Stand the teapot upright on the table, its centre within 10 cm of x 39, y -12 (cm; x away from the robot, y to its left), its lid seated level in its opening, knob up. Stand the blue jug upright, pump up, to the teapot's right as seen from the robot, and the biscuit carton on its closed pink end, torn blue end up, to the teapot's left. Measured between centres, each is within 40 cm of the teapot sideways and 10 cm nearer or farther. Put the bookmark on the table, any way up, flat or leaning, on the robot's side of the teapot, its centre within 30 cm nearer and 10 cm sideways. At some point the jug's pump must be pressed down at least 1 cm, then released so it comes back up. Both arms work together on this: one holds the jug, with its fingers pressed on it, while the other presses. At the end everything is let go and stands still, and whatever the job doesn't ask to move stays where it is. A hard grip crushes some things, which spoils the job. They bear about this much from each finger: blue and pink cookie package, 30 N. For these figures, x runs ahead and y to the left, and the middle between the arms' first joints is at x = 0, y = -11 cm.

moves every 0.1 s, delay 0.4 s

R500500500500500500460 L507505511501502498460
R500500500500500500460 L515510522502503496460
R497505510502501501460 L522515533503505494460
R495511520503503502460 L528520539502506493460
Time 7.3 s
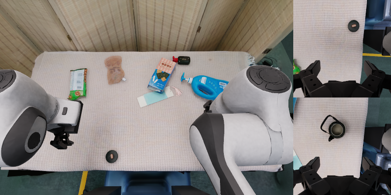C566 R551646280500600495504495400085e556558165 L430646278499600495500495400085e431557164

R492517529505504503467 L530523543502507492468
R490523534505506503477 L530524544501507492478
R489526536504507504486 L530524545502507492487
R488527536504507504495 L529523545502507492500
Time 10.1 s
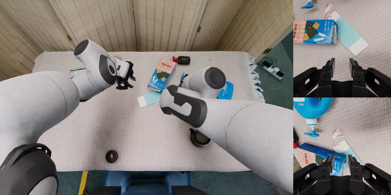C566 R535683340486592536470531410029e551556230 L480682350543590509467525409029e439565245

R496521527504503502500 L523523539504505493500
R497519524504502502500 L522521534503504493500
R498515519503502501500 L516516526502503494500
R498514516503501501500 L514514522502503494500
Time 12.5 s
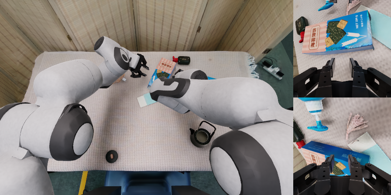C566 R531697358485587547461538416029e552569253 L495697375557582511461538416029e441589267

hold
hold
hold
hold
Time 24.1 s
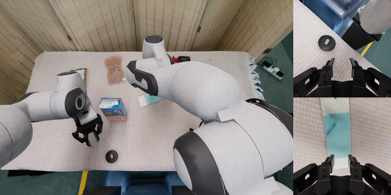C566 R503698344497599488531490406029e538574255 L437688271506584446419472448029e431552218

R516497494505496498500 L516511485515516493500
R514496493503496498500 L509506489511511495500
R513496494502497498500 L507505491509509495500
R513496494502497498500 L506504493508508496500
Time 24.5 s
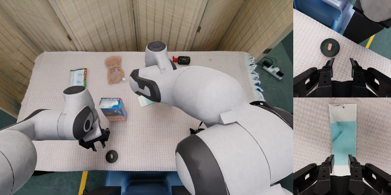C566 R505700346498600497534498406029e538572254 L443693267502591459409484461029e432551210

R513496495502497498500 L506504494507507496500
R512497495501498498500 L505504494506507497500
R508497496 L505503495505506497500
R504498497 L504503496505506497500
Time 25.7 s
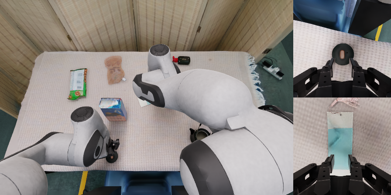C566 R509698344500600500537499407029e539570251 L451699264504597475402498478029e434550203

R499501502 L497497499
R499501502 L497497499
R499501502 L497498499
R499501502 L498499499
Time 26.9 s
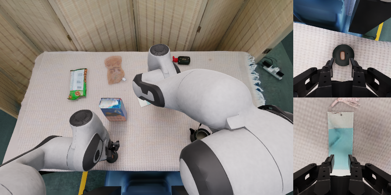C566 R509698345500600500537500407029e539570251 L451699263504597477402500480029e433550201

hold
hold
R500509499500500500540
R501520500500500500540
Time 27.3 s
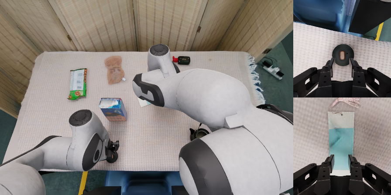C566 R509699345500600500537500407029e539570252 L451699263504597477402500480029e433550201

R502528500500500500540
R502532501501500500540
R502530502501500500534
R502526502501500500526
R502517503501500500517
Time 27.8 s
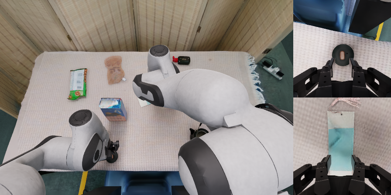C566 R509702345500600499537499407050e538572253 L451699263504597477402500480029e433550201

R502513504501500500508
R502511504
R502509504
R502509503
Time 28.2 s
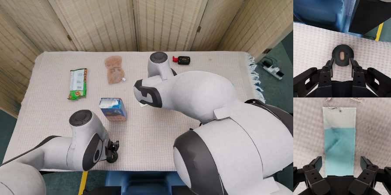C566 R509711344500600499537499407085e537575257 L451699263504597476402500480029e433550201

R502510503
R502509503
R502509503
R502509503
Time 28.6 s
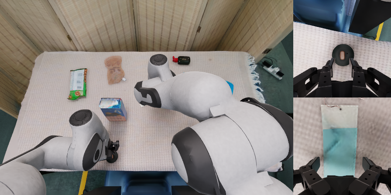C566 R509713344500600499537499407085e537577258 L451699263504597477402500480029e433550201

R502507503
R502505503
R502502503
R502501503
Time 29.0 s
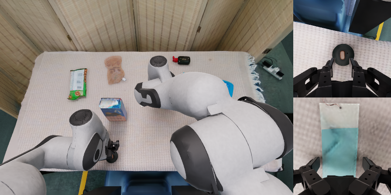C566 R509716344500600499537499407085e536578259 L451699263504597477402500480029e433550201

R502500502
R502500502
R503500501
R502500500
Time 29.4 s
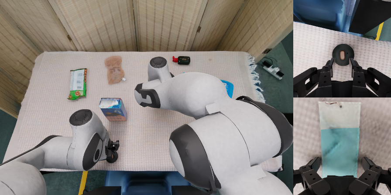C566 R509717345500600499537499407085e536579260 L451699263504597477402500480029e433550201

hold
hold
hold
hold
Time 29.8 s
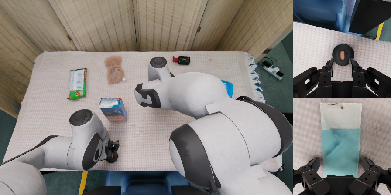C566 R509717345500600500537500407085e536579260 L451699263504597477402500480029e433550201

R500500499500500500460
R500500499500500500460
R500500499500500500460
R500503498499500500460
R500505497499500500460
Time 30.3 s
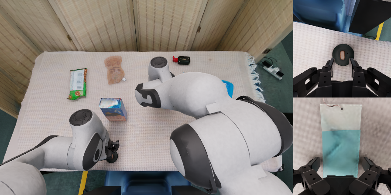C566 R509717345500600500537500407081e537579260 L451699263504597477402500480029e433550201

R500505498499500500460
R500492493499500500460
R499479489
R497477475
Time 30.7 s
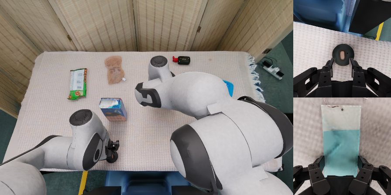C566 R509716346500600500537500407064e537579260 L451699263504597477402500480029e433550201

R495476462
R494479449
R493482443
R493485441
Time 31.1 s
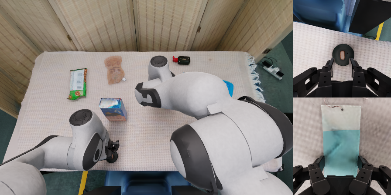C566 R509715345500600500537500407064e537577258 L451699263504597477402500480029e433550201

R493486440
R494487441
R495487442
R495487442
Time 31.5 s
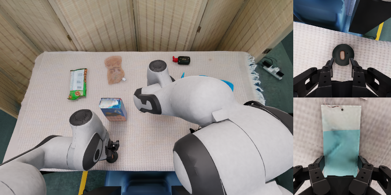C566 R507713332500600499538499408064e537572252 L451699263504597477402500480029e433550201

R495487443501501500490
R495487443
R496487444
R496487444
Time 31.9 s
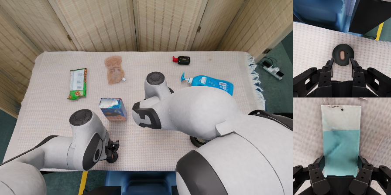C566 R505713318500600499539499408064e537567246 L451699263504597476402500480029e433550201

R496487444
R496488445
R496488446
R497488450502501500490
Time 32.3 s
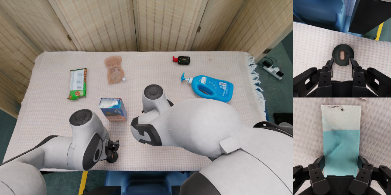C566 R503713305500600499539499408064e537563240 L451699263504597476402500480029e433550201

R498489454
R499491459
R499493464
R501494474
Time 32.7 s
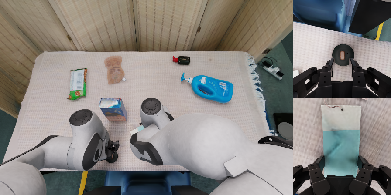C566 R501712290500600499540499408064e537559233 L451699263504597476402500480029e433550201

R501498480
R501500484
R501501487
R500503489
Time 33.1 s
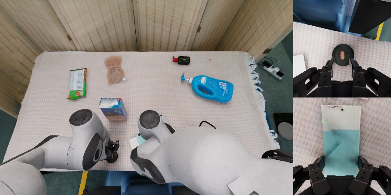C566 R500712282500600499540499408064e537558230 L451699263504597476402500480029e433550201

R500504491
R500506492
R500508493
R501510494
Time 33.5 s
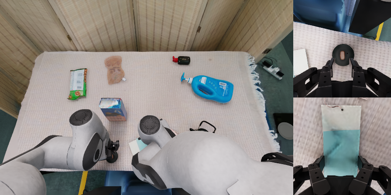C566 R500713279500600500540500408064e537557229 L451699263504597476402500480029e433550201

R501508495
R501506496
R502503497
R502502497
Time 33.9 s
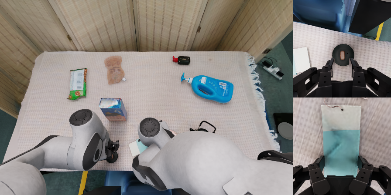C566 R500715278500600500540500408064e536558230 L451699263504597476402500480029e433550201

R502502497
R502502497
R502502497
R502502497
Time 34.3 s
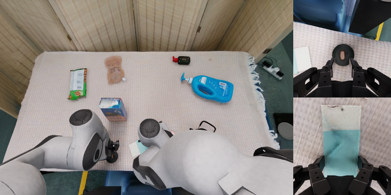C566 R500716278500600500540500408064e536558231 L451699263504597476402500480029e433550201

R502502497
R502502497500502500521
R502502497500502500521
R502502497500502500521
R502502497500502500514
R503483497500502500505
R503465498
R512452499499506499500
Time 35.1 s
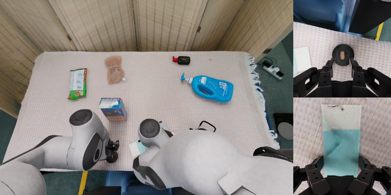C566 R500716278500600500540500408080e536558231 L451699263504597476402500480029e433550201

R522443497497510499500
R534447495496514499500
R543454494496517500500
R548462492495518500500
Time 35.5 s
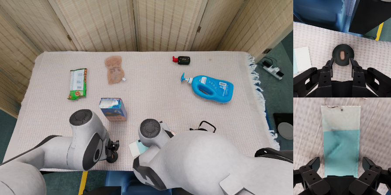C566 R500713279500600500537501407085e538557228 L451699263504597476402500480029e433550201

R550468492495519500500
R549471491494520500500
R548473491494521500500
R547475491494522500500
